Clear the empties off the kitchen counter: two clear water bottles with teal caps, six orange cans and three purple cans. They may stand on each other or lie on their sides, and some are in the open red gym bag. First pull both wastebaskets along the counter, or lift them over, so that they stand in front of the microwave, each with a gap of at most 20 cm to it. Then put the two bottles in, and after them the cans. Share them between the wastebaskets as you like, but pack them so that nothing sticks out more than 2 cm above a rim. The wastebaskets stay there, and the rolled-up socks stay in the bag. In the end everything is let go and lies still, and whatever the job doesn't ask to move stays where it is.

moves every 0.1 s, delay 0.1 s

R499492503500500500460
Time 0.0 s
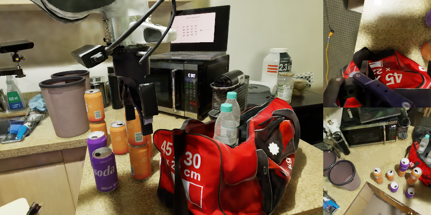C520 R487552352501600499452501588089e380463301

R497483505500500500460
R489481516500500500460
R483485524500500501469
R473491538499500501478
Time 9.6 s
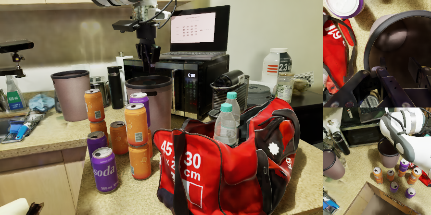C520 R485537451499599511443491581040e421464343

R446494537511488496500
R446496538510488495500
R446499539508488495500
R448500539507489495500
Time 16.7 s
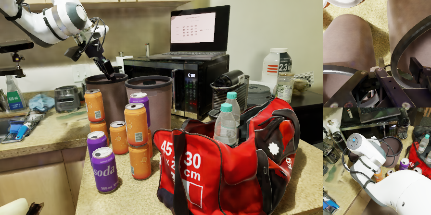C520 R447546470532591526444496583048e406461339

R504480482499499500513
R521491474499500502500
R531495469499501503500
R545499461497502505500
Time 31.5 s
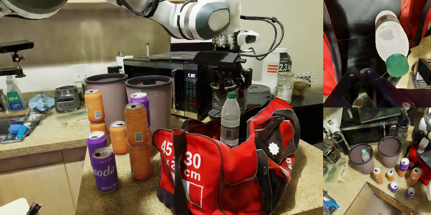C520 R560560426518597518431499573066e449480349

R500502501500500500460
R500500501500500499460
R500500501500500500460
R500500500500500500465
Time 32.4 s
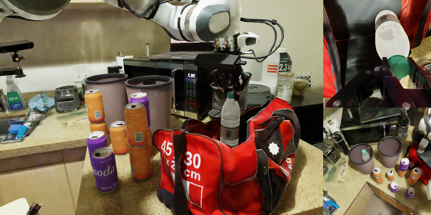C520 R561560426518597518431499572033e449480349

R502459496
R502448495499499500490
R500447498499496500490
R498453501499493501490
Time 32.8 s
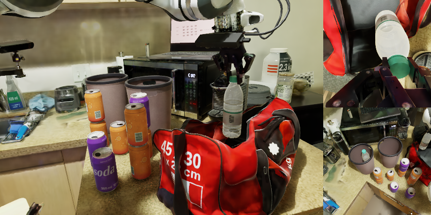C520 R562543425519596518430500572033e448479348

R489462505501492501490
R482465508502492500490
R466463511502491499490
R456459513502490498490
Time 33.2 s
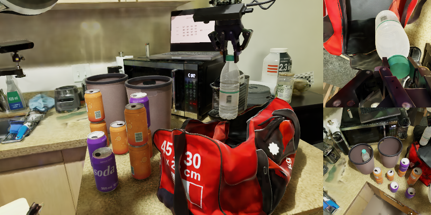C520 R556526428517596522422499563033e445477347

R450458514503490498490
R451461513503491498490
R451464513503491498490
R449463514503491497490
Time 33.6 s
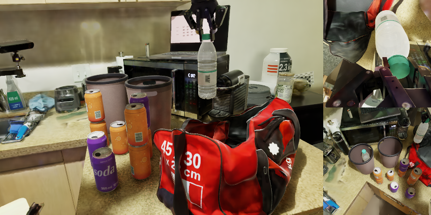C520 R537509434516595528414499551033e433468342

R448465516503491497490
R448468517503491498490
R447473520502490498490
R446475520501490497490
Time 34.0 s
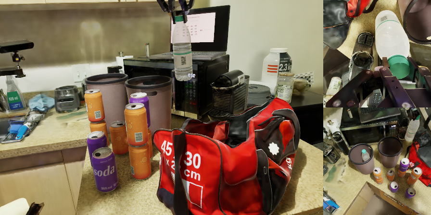C520 R515494441516593535408501539033e421463337

R445479523501490497490
R445482525500490498490
R446489528499490498490
R446492530499490498490
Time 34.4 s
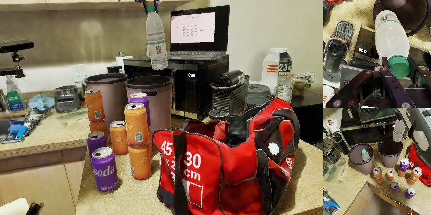C520 R492485451513592538403504524033e414461335

R446496532498490498490
R447499532498489498490
R448502535498489499490
R450504536498490500490
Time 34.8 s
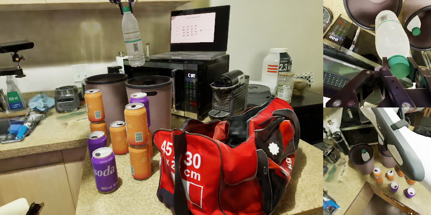C520 R468484464509592538401507508033e411461338

R451507537497490500490
R451508538497489501490
R452511539498489501490
R455513539498489502490
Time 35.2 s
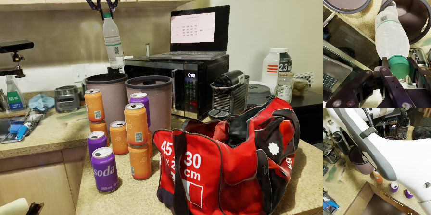C520 R447488480503593536401506491033e413464346

R461512534498491502490
R466510530498492502490
R478505520499495501490
R483504514499496500490
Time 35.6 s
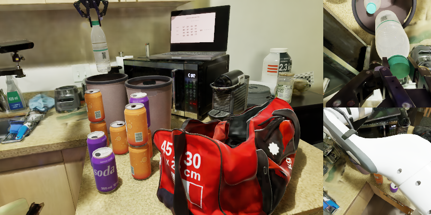C520 R429493494495594534403503477033e416470358

R493501505
R498500501
R502499499
hold
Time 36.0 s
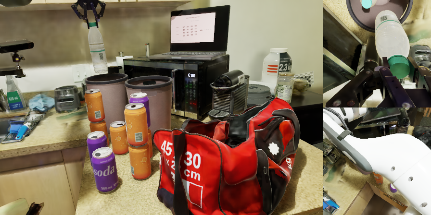C520 R428494495495594533403503476033e416471361

hold
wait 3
R499510500
R499520500
R500531501499500501490
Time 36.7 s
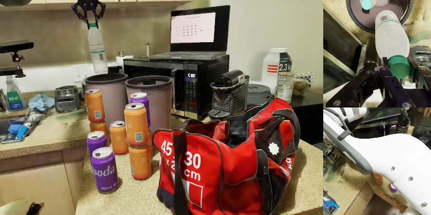C520 R427497495495594532403503476033e416471361

R501533501
R501534501
R500534501500500500490
R500533500
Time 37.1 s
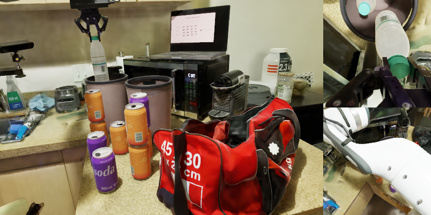C520 R427509496494595531403502475033e416470359

R501533502499500500490
R502534502
R502534502499500500490
R502534502
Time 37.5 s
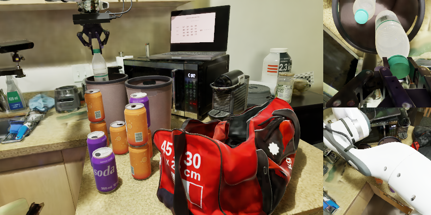C520 R427523496494595529403501475033e416469358

R502534502499501500490
R502534503
R502534503499500500490
R502534503
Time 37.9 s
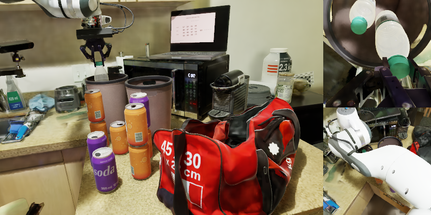C520 R428539497494596527403501475033e417471360

R502534502499500500490
R502533502
R502532502499501500490
R502527503
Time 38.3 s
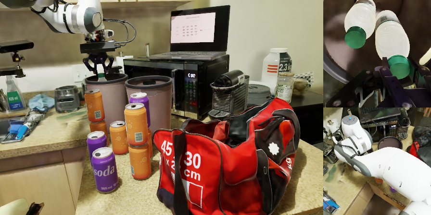C520 R428553498493596526403500475033e419473363

R501522502
R501516502
R501513500500500500490
R502507501500500500514
